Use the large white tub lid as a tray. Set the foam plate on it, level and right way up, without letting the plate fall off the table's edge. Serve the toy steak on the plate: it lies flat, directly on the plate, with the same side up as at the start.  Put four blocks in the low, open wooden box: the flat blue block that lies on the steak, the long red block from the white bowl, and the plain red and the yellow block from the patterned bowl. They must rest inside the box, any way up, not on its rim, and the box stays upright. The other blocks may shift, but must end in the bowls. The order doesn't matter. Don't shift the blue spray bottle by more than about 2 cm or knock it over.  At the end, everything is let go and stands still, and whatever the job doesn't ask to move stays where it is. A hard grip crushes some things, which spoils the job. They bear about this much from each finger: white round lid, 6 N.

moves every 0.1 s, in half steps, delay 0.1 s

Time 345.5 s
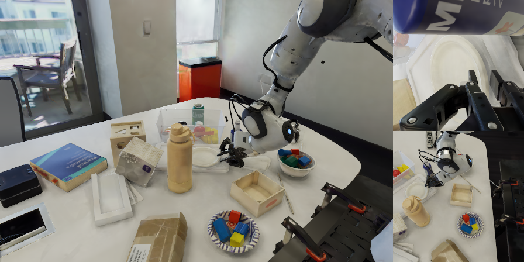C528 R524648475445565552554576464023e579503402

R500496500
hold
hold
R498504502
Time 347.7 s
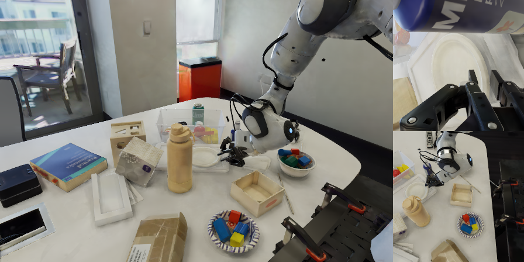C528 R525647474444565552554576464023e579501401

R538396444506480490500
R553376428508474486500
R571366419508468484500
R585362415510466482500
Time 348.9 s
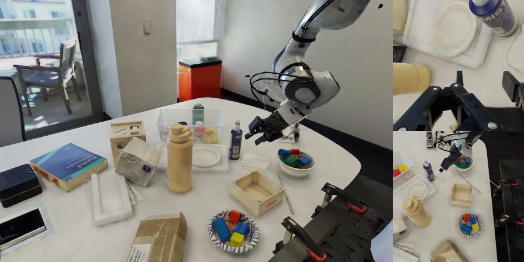C528 R552618460440577522579553530053e593470386

R588460483524420470500
R588462485526418470500
R590466485524416474500
R590470485522414476500
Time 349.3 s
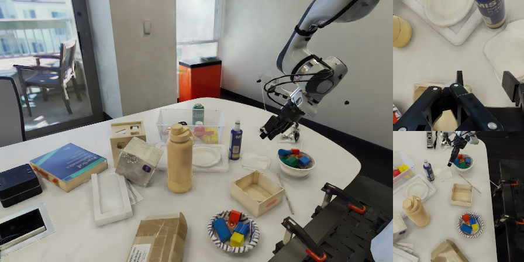C528 R566615459448585508568535564053e596467384

R590474487520412478500
R588478493520410478500
R586482499520408480500
R586484503518408480500
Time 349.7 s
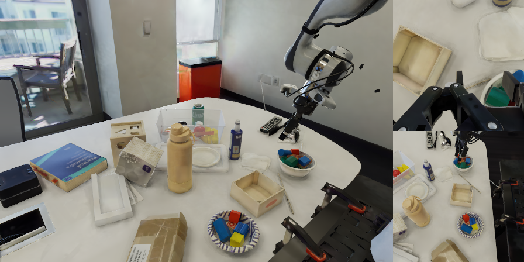C528 R581613457460591495538522590053e598465382

R578490505518408480500
R574494505516410480500
R566508507520412480500
R564522507524416478500
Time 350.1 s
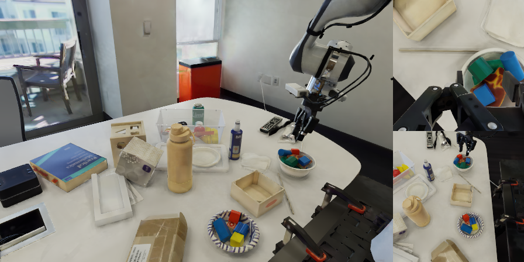C528 R594613457475596487498513599053e598465383

R560538511530424478500
R556554506532432476500
R542556502530444480500
R532552500528452482500
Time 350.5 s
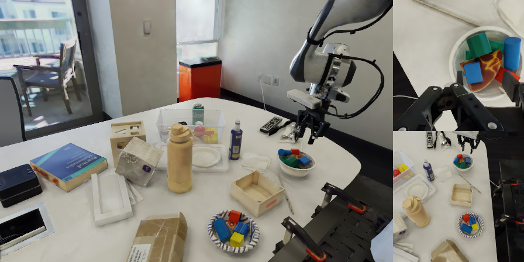C528 R604618458490599494465502594053e598467384

R518538500522462488500
R510526502516470490500
R504510504512478496500
R500502504508486498500
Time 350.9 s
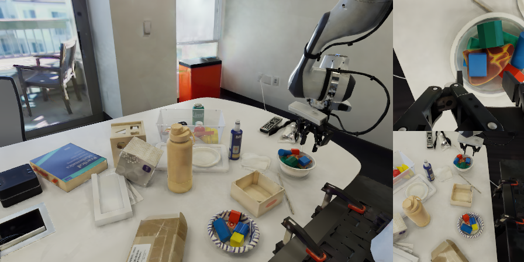C528 R607624458497600502451497587053e597469386

R498496504506490500500
R498496504504492500500
R498496502504492500500
R498496502504492500500
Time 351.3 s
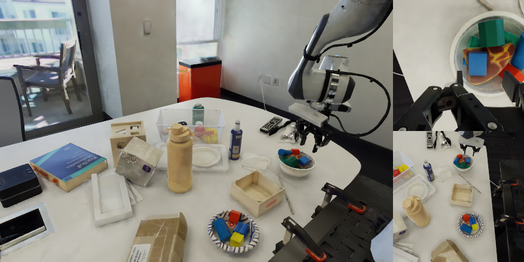C528 R607625458498600503449496586053e596470387

R498496502504494500500
R498496500
R500496498
R500496498
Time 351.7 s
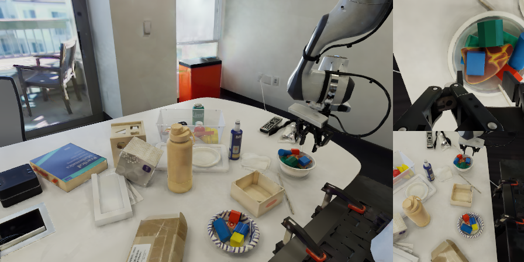C528 R607625459498600505446495584053e596470387

R502496498
R500494498
R500494500
R498494500
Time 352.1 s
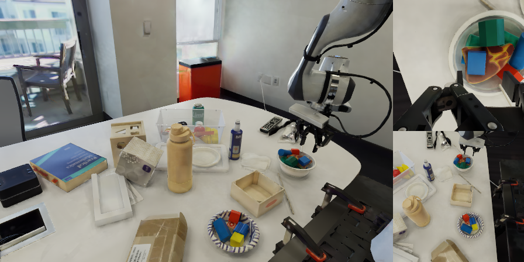C528 R608625459498600505446495584053e597470387

R496496498
R498498498
hold
hold
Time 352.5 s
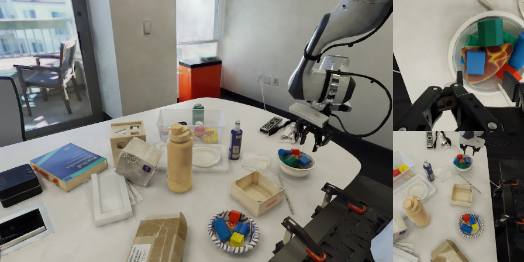C528 R607624459498600505446495584053e597469386

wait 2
R500522504500498500500
R502542508
R502562508
R504578512
R506578514
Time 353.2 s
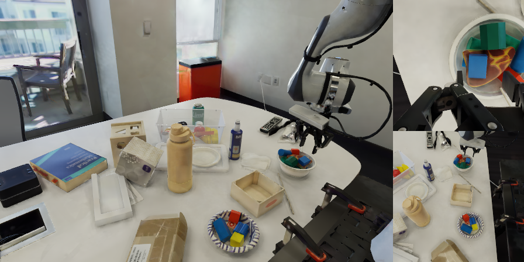C528 R607627457497600505445494584053e598471388

R504570518
R504552522
R502536522
R502524522
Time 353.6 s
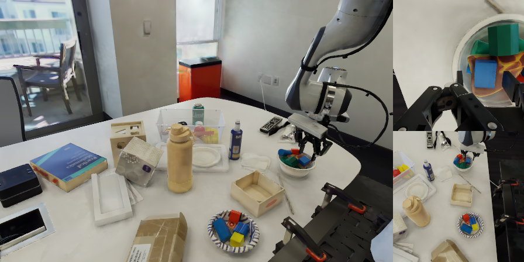C528 R607634457497600504445495583053e598475392

R502518520
R502518518
R502518516
R502526514
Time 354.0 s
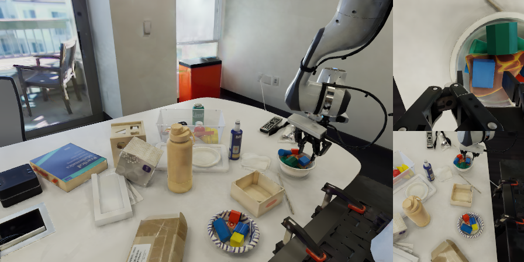C528 R607634458497600505445495583053e598476392

R502530512
R500532508
R500530506
R500520504
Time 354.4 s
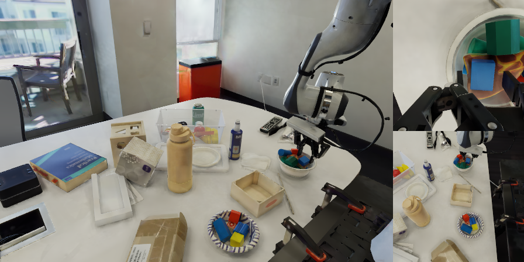C528 R607638459498600505445495583053e598479395

R500512504
R500504502
hold
R500498500500498500460
